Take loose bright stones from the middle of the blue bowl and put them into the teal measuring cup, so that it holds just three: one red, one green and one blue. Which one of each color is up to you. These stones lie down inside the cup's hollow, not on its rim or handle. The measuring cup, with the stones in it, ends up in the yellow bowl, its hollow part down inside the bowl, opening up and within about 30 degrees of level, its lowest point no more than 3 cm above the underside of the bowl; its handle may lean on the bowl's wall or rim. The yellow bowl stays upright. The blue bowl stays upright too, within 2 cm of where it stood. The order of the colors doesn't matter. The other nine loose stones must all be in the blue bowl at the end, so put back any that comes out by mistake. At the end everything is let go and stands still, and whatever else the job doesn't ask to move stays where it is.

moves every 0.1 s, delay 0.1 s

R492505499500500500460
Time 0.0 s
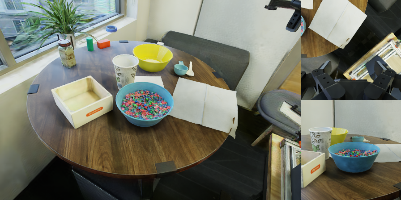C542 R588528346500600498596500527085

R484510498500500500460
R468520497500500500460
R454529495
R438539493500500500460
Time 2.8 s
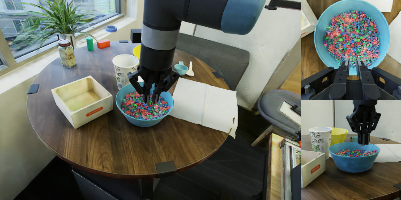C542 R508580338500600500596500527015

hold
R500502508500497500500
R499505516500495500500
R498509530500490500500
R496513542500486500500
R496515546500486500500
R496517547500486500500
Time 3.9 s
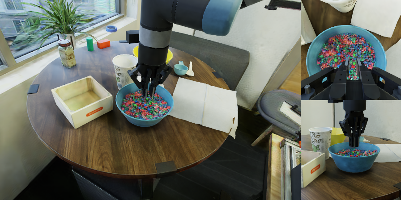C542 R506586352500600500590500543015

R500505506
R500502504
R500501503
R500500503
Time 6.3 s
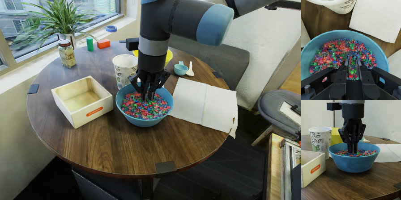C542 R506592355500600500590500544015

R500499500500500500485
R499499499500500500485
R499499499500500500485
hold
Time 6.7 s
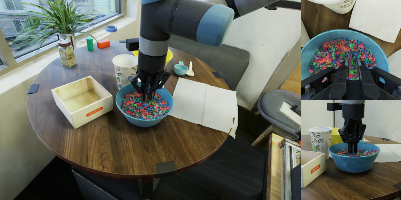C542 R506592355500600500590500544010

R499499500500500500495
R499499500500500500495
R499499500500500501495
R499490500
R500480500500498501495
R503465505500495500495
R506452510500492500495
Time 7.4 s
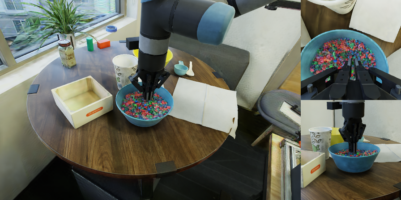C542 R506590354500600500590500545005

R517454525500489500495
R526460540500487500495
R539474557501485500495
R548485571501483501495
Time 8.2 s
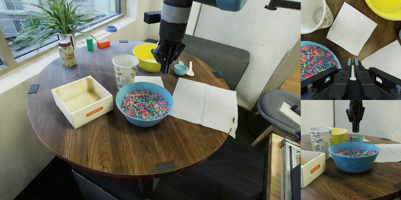C542 R521578378500600500577500564005

R559504585500481500495
R557505581500482500495
R549509569500485500495
R542513559500488500495
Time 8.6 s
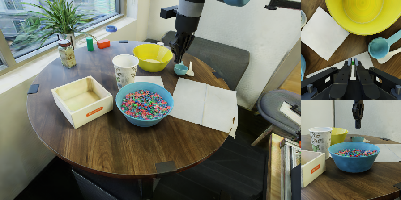C542 R535579398500600500566500575005

R530516542500492500495
R520518528500495500495
R512514517
R507511509
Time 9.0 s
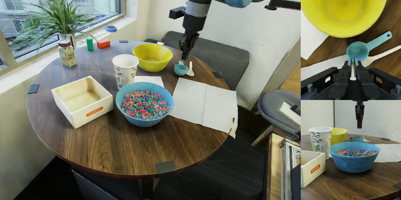C542 R543582409500600500559500581005

R504507505
R503505502
R502503501
R502503500
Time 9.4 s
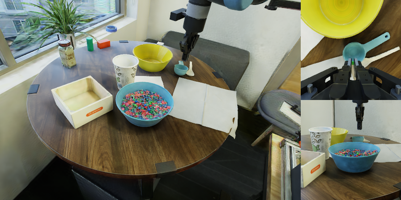C542 R544583411500600500559500581005

R502502500
R501502500
hold
hold
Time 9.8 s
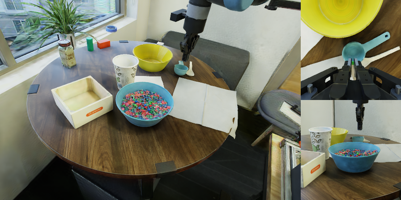C542 R544584411500600500559500581005

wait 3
R498507505
R495515509
R494525511
R494533511
R496532509
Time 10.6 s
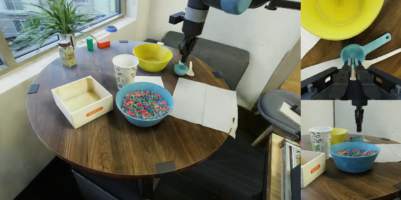C542 R544588412500600499559500581005

R497529506
R498520504
R499513502
R500508501500500500514
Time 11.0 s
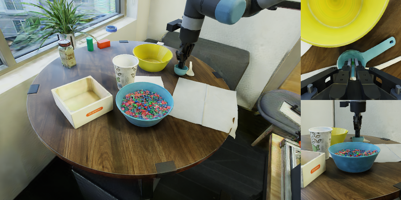C542 R543595414500600500559500581005

R500504500500500500510
R500502500500500500510
R500500500500500500510
hold
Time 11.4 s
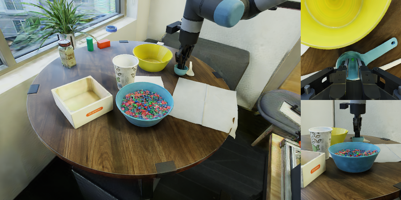C542 R543596414500600500559500581016

hold
R500488500
R500478500500501500500
R498459498500504500500
R496443496501508500500
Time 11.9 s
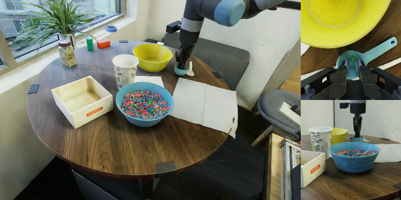C542 R543595414501600499559500581015

R486442483501511500500
R477446470501513501500
R462460450501515501500
R451473434501517501500
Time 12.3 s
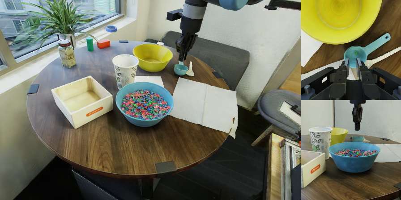C542 R541583411501600499565500576015

R442483422501518501500
R436489414500519501500
R434492410500520500500
R433493408500520500500
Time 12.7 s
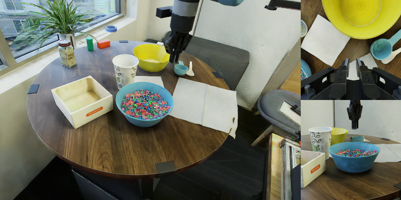C542 R528579393500600500576500565015

R432494407500520500500
R432496407500520500500
R437501412500519501500
R441505418500518501500
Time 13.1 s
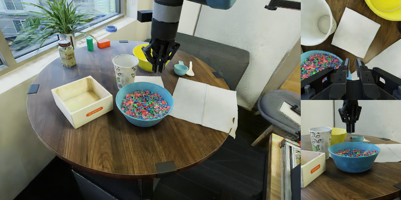C542 R512578372501600500586500552015

R453517434500513501500
R463527449500509500500
R476529466500505500500
R485529479
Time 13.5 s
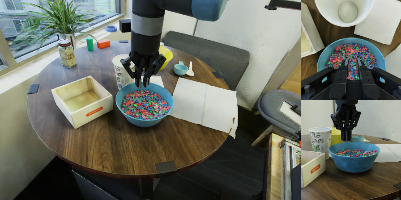C542 R500581355500600500591500541015

R491520488
R495513494
R497507496
R498504497
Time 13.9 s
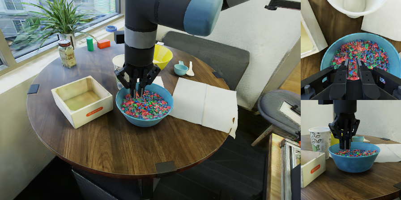C542 R498587352500600500592500539015

R499502498
R499501498
hold
hold
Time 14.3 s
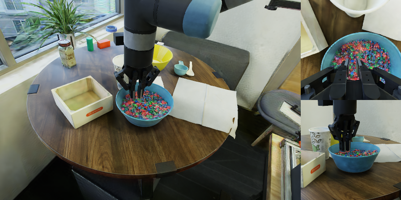C542 R497588351500600500592500539015

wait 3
R500504501
R500508501
R500511501
R500512501
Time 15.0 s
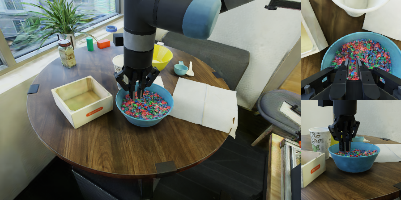C542 R497588351500600500592500539015

R500511501
R500509500
R500506500
R500504500
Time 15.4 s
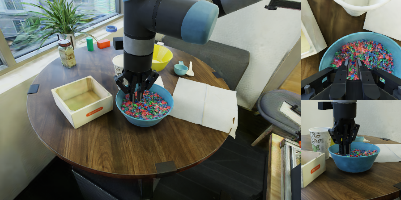C542 R497591351500600500592500539015

R500502500
hold
hold
R500501500500500500485
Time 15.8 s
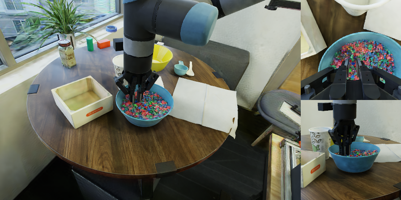C542 R497591351500600500592500539015

R500501500500500500485
R500500500500500500485
hold
R500500500500500500493
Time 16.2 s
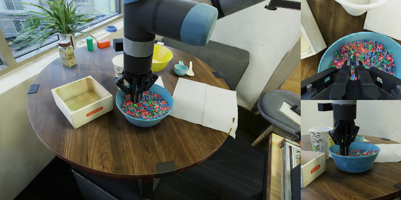C542 R497592351500600500592500539008

R500500500500500500493
R500490500500500500493
R500480500
R504465505
R506450510500499501493
R517452526500498501493
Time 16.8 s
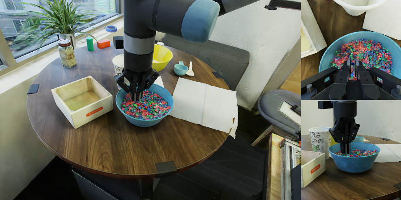C542 R498589351501600500592499539008

R527457540500497501493
R540471557501497501493
R550482570501496501493
R557491579501496500493
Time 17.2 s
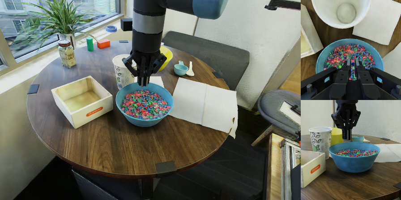C542 R503579359500600499591500541008

R561497584500496500493
R564499586500496500493
R565500587500497500493
R565501588500497501493
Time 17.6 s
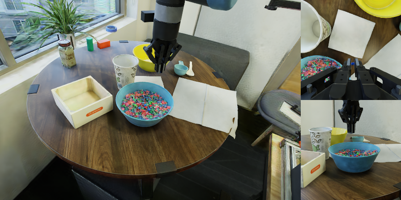C542 R517579379501600499590500544008

R565501588501497501493
R561505582501497501493
R557508576501497501493
R545518560
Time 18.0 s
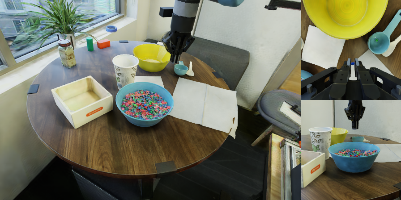C542 R532580399500600500588500547008

R535528546
R523530530
R514529518
R508520510
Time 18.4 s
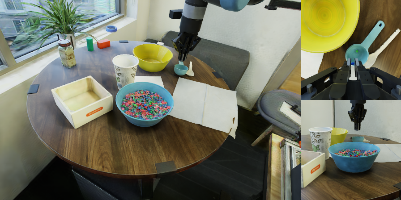C542 R541585411500600500588500548008

R504513505
R503507503
R502503502
R501502502
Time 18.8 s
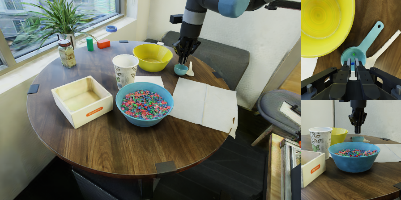C542 R542589413500600500588500548008

R501501501
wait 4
R501507500
R502516499
R502520499
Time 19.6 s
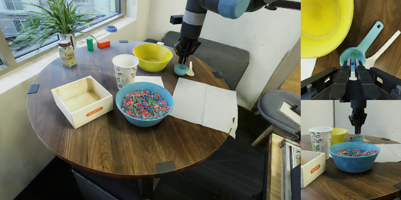C542 R543590413500600500588500548008

R502523499
R501517500
R501512500
R500507500500499499514
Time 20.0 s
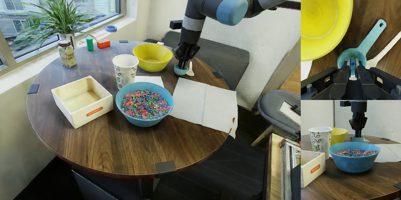C542 R543595413500600500588500548008

R500504500500499499507
R500502500500499500507
R500501500500500500507
hold
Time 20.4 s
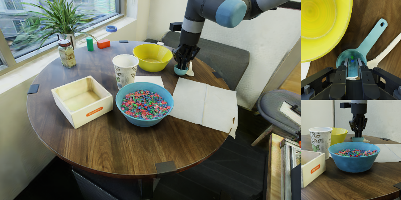C542 R544596413500600500587500549016

hold
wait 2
R500490500
R500481500
R499462498500504500500
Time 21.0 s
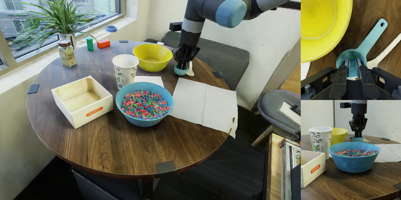C542 R544596413500600500588500548015

R497446497500508500500
R490443485500511500500
R484445473500513500500
R473459453500515500500
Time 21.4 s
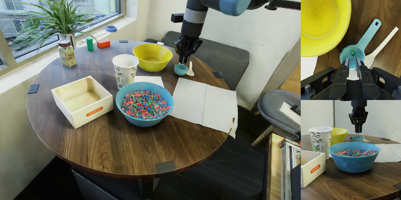C542 R543586412500600499590500544015

R464472436501516500500
R457482423501518500500
R453489414501519500500
R451493409501520500500
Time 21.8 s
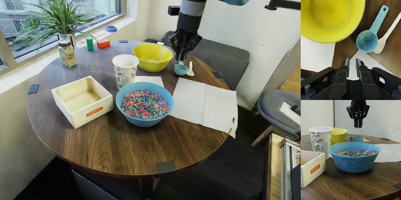C542 R535579398500600499595500531015

R450495406500520500500
R450496405500521501500
R450496404500521501500
R450496404500521501500
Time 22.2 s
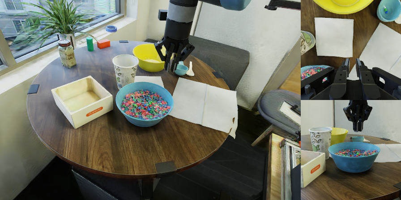C542 R523578376501600500599500514015

R450496405500520500500
R453501412500519500500
R457506419500518500500
R466518437500513500500
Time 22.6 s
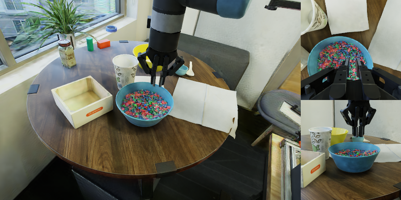C542 R511578354500600500600500497015

R475528453500509500500
R484529470500505500500
R490528482
R495520490
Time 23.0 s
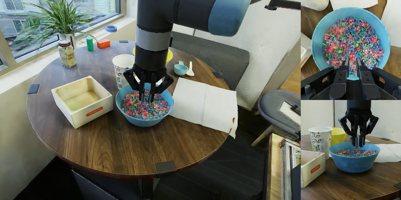C542 R504583341500600500599500488015

R497513495
R499507497
R499503498
R500502499
